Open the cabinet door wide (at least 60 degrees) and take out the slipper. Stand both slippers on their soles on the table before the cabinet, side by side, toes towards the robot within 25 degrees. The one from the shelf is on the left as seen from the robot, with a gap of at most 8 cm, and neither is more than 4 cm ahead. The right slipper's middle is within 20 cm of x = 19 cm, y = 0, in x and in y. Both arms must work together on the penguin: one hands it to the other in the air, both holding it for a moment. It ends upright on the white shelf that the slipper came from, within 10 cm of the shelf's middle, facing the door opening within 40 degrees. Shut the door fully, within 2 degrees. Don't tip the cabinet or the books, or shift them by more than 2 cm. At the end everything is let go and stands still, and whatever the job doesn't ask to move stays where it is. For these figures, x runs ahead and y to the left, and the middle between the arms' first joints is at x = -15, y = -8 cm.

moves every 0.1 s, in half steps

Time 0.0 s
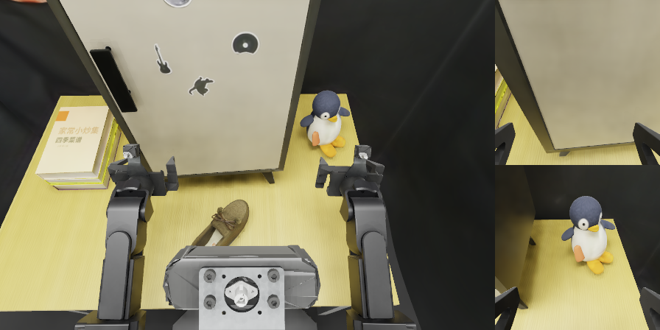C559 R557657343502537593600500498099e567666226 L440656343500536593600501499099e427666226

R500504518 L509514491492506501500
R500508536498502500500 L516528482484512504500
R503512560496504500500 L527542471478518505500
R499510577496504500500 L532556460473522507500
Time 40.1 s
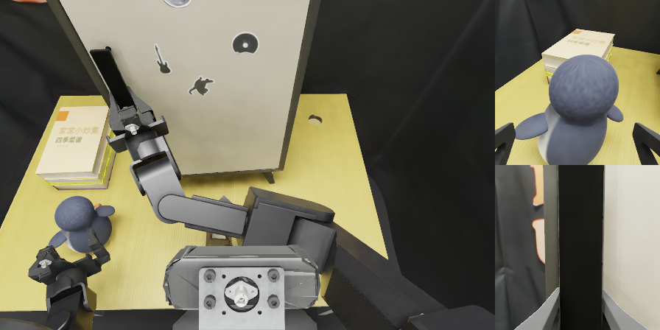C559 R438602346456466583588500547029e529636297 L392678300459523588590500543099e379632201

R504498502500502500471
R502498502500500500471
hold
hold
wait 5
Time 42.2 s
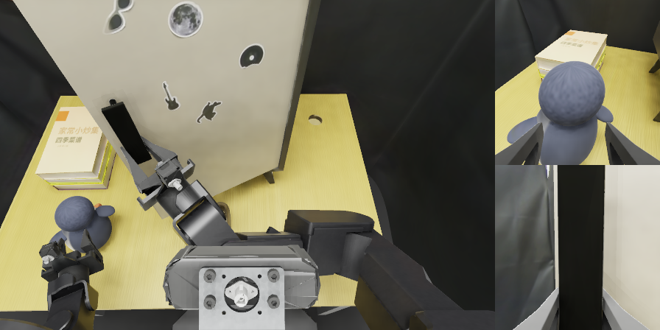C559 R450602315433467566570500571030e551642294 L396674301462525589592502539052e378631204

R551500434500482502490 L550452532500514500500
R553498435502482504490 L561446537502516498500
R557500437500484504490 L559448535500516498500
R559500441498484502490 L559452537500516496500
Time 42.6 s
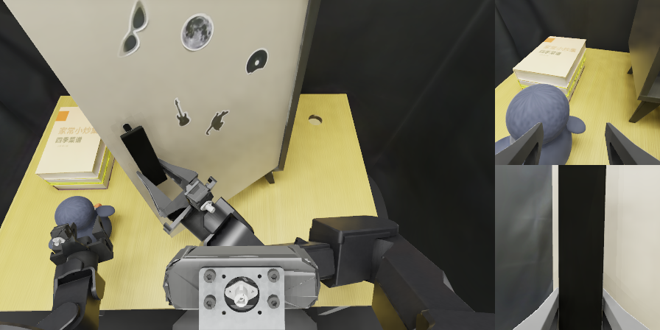C559 R459602304425466557561499579030e563643291 L406665307471527592595502530052e375630212

R560500443498482502490 L555450540500514498500
R562500446498484502490e582504464 L555450540500514498500
R566500448498484502490e586502458 L555450542500514496500e500510554
R567500452498484504490 L551452540500514498500e504512554
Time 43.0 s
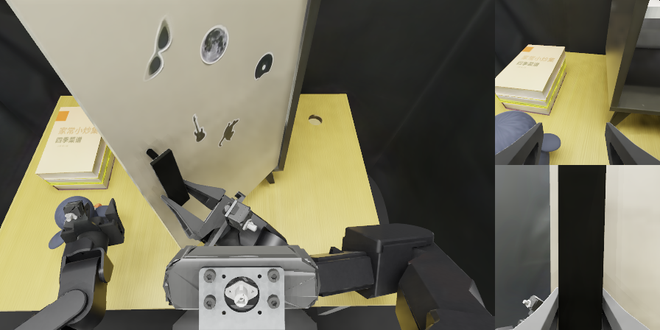C559 R469602294418466547550499587030e578641287 L416656315479529593598503521052e374631224

R568500458498484502490 L553454540500512496500
R570500460498486500490 L555456542500512496500
R572500461498486500490 L556454544500512496500
R572500465498486500490 L553456542500512496500
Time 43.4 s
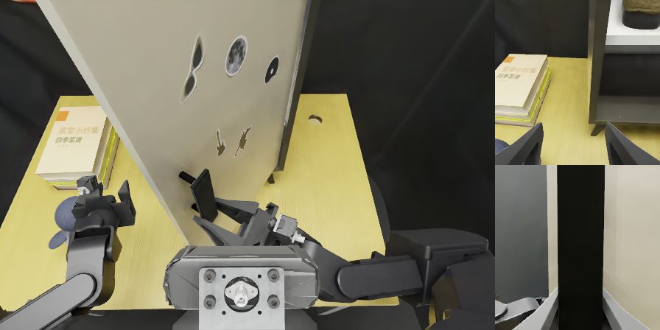C559 R480602287414465537540500592030e594635282 L424649322486532594599504514052e374632234

R571502469498486500490e603446448 L557454542500512496500
R569502474500486498490e598438444 L555454542500510496500
R572502479500488498490 L559452543499512494500
R574502481500488498490 L559454541500512496500
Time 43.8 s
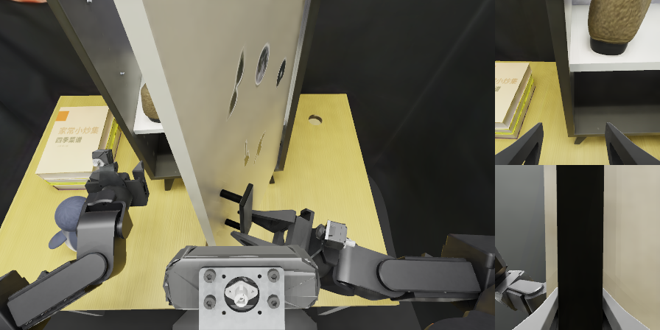C559 R493602282410464526528500596030e613622273 L434640329493535593600502507052e377633248

R571502484500486498490 L555452540500510496500e534516562
R571504488500486498490 L557454540498510496500e538516564
R572504494500488496490 L555452540500508496500
R572504494500488496490 L551448542500508498500
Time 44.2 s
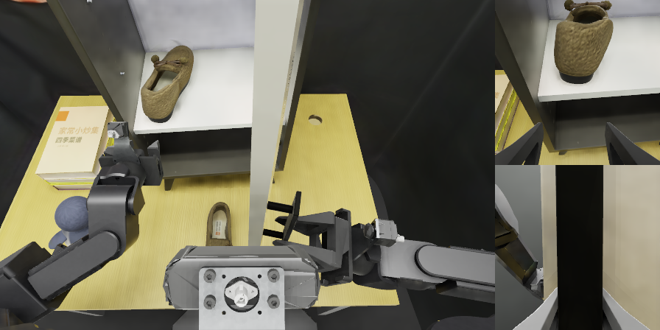C559 R509602278408464514515500599030e628602263 L445630337501537593600501499052e384635262

R542504499502494496490e529456456 L553454540496508498500
R514504502e510492479 L555454538498506498500
L553456536500506496500
L537474526498506498500
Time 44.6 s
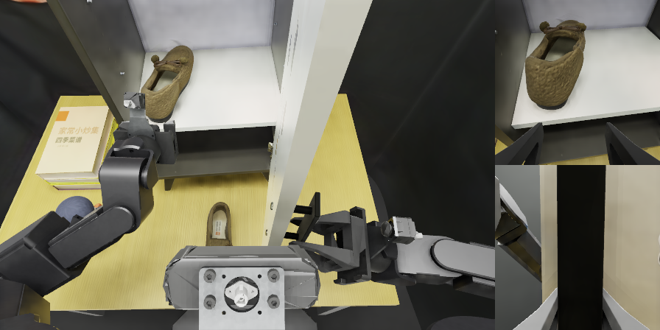C559 R513602278407466512513499599030e631596259 L454621343505539592600500494052e391633275

L528478519
L528480517496504498500
L534474518
L528480515
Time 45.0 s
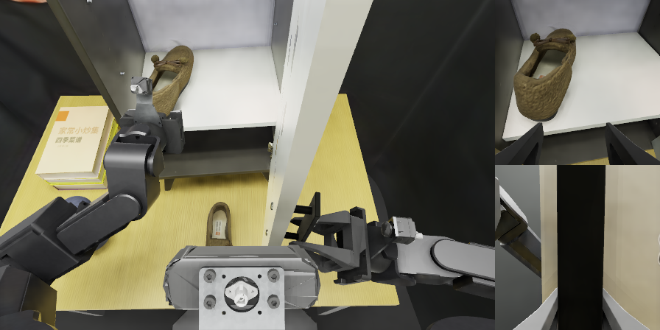C559 R513602278407466512513499599030e631597258 L458616345507540591600500492052e394632280

L524490513496502500500
L522488512
L518486512500502498500
L519490510
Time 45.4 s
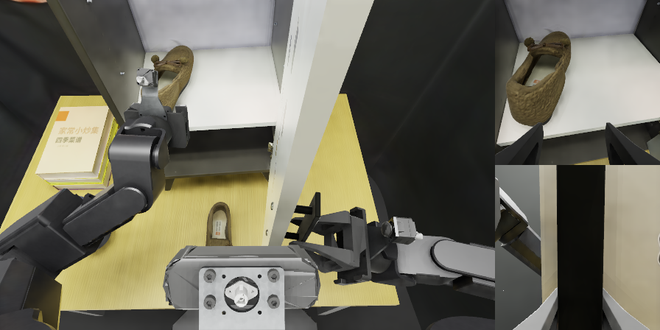C559 R513602278407466512513499599030e631597258 L461614347508541591600500492052e396630284

L519490510e507482525
L519490510498504500500e507476527
L513492509
L507502505
